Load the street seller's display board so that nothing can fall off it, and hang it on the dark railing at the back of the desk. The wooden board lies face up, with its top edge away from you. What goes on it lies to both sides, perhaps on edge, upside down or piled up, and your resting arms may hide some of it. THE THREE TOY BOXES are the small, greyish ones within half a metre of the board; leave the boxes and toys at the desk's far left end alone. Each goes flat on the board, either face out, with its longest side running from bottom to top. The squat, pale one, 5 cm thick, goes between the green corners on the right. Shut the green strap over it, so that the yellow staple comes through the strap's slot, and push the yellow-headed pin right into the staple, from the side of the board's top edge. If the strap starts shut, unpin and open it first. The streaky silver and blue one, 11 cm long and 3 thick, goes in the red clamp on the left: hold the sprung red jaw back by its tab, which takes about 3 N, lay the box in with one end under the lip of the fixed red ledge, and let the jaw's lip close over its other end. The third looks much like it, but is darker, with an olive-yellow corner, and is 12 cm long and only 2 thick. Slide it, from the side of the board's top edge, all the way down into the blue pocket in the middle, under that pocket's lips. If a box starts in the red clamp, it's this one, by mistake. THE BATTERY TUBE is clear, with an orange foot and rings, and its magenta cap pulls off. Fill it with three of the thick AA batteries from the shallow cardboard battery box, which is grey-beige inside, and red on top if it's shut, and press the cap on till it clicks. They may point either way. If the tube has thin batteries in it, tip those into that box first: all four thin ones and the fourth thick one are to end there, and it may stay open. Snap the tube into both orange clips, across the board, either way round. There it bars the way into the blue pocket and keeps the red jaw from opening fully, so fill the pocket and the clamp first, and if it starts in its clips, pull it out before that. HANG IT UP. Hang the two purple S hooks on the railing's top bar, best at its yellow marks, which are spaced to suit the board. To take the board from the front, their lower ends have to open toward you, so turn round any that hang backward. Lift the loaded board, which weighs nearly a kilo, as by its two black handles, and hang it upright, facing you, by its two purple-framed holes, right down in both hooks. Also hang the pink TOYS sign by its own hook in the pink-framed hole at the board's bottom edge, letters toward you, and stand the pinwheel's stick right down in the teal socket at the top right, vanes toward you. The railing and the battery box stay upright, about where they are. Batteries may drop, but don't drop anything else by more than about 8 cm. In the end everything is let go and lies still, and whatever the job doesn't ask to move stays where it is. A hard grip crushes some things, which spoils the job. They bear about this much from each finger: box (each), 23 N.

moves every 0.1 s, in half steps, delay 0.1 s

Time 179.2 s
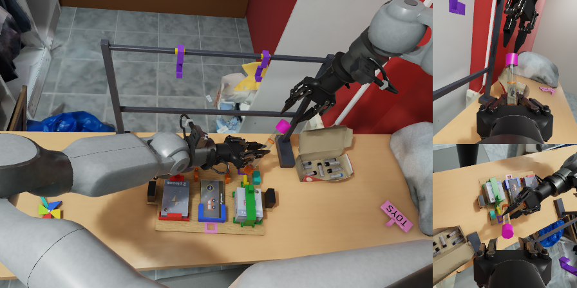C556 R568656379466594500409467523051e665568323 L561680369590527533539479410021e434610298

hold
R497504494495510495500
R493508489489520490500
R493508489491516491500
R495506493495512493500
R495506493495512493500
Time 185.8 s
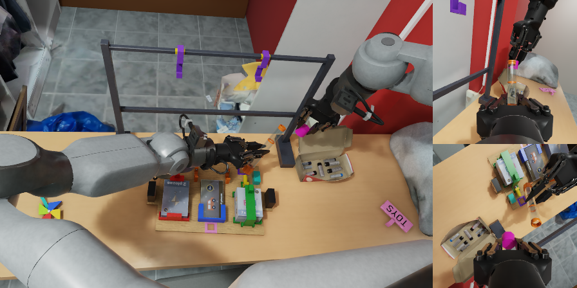C556 R583677379496598519409489541029e664573326 L561680369591527533539479410021e434611298

R519638462510484473490e464554556
R507628452509480477490e465560552
R493616447510478483490e465564548
R480598443509478491490e468562540
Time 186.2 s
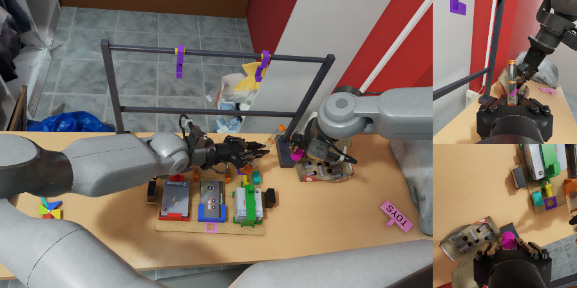C556 R586701375509595531404500529029e658583335 L561680369591527533539479410021e434611298

R474580442505480495490e474556531
R476558452504484499490e479546523
R483536465502490500490e486528514
R493518479e493512507
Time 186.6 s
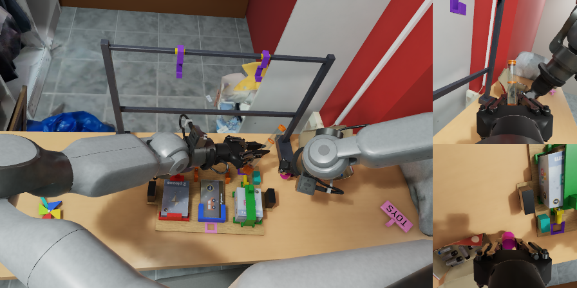C556 R582712367507593536402500519029e654591340 L561680369591527533539479410021e434611298

R497508492
hold
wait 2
R500510500
R500520500
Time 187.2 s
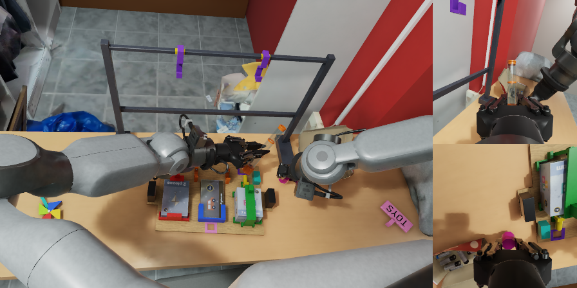C556 R581714366507593536402500518029e653593341 L561680369591527533539479410021e434611298

R502516498
R502516498
R500518500
R502518498
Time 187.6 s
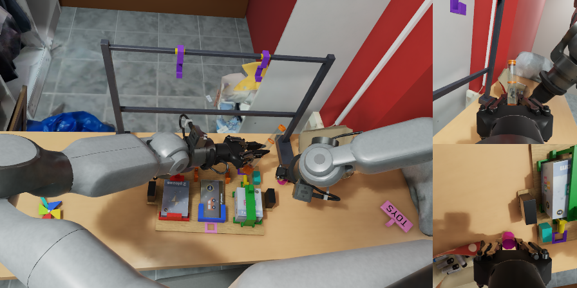C556 R581717366507593536402500518029e653594341 L561680369591527533539479410021e434611298

R502510498498500500514
R502504500500500500514
R502502500500500500511
hold
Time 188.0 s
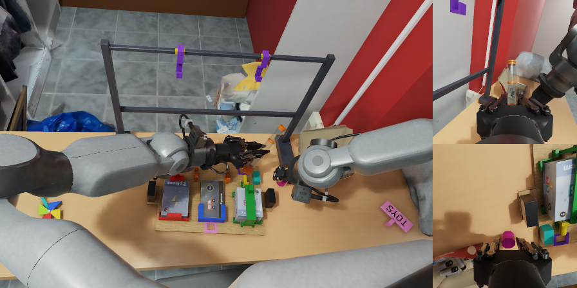C556 R581718366507593536402500518040e652595342 L561680369591527533539479410021e434611298

hold
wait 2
R501490496
R499480492
R495472493e511498493
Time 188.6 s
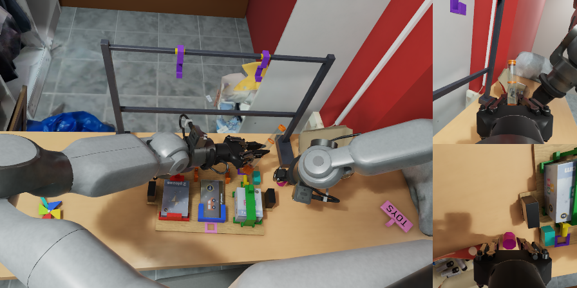C556 R582717364507593535402501518042e653595341 L561680369591527533539479410021e434611298

R495470493e513498492
R495470493502500500483
R495470493502500500483
R494478499502500502488
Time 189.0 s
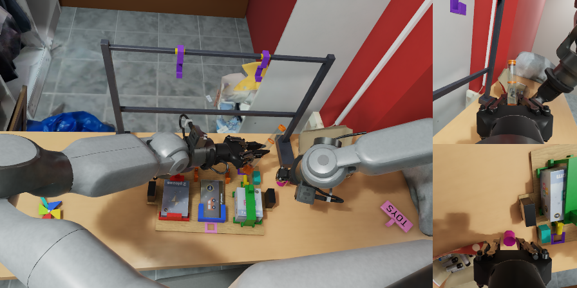C556 R581712362508593536402501518028e654594340 L561680369591527533539479410021e434611298

R498490502
R500496502
R498496502
R497496504
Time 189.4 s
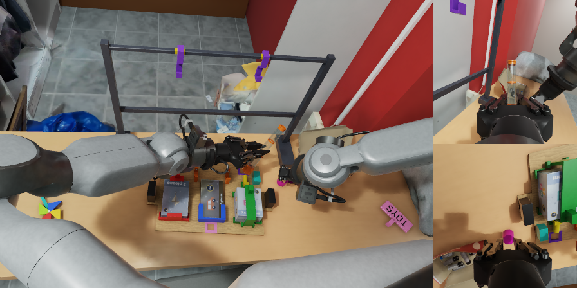C556 R581711362507593536402500518025e656594339 L561680369591527533539479410021e434611298

R497496504
R498498502
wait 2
R511494512496512501500e513506494
R537478536487542508500e551520471
R570458560479574519500e589538440
R592442565474588529500e609544416
R594436553473582533500e599540411
